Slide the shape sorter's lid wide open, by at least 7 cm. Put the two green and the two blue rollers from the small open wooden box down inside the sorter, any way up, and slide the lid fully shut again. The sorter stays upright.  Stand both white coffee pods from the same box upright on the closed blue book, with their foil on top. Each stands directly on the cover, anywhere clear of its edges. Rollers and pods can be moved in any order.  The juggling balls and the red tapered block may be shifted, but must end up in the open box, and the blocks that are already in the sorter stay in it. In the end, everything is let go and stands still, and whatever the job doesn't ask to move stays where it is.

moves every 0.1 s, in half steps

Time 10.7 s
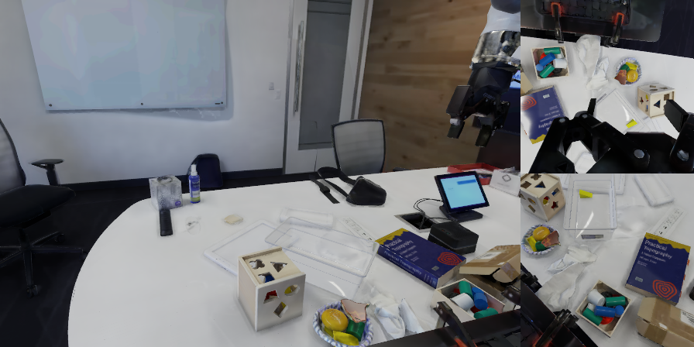C520 R613540406479596483408475469088e652457301

R476516500502500498460
R452532502502498498460
R429546504504498496460
R415552503504500496460
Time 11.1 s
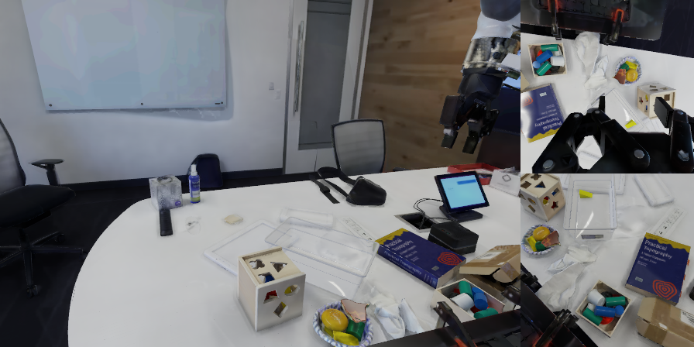C520 R608544406481597484409476467062e651456302

R411554505502500496460
R411554505502500496460
R413554505504502496460
R413554505504502496461
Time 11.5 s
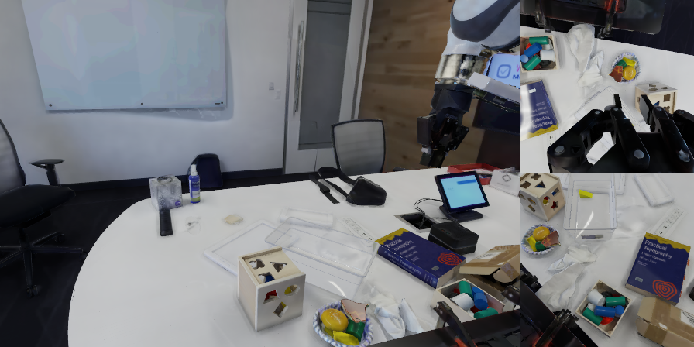C520 R596552407484598486408480465026e648454308

R413552505504502496470
R411552505504500496479
R411552505504500496488
R411554505
